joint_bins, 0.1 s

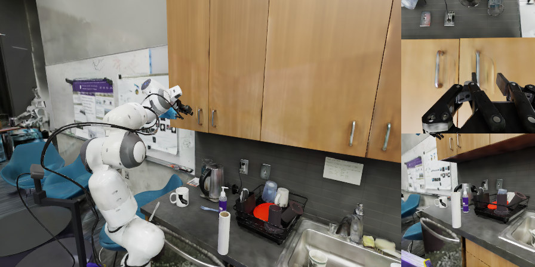R joints -14 -21 17 -103 -27 136 38, 604 -3 639, 79 -35 -50, 41 91 0, 41. Camera -590 -442 794, 93 29 -22, 29 -96 0

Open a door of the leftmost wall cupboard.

126 133 128 129 126 132 129 116
